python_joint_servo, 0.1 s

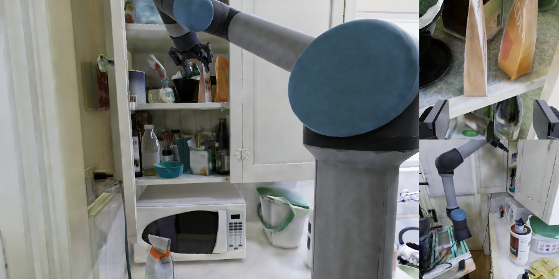R joints -170 -89 58 -94 -136 45, 524 55 767, 53 -63 -57, -76 -65 1, 60. Camera -148 424 609, 85 -52 -11, -53 -85 -1
arm.servo_j([-2.958, -1.556, 1.011, -1.645, -2.367, 0.783])
arm.gripper.move(0.060)

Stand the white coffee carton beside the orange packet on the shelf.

finish()
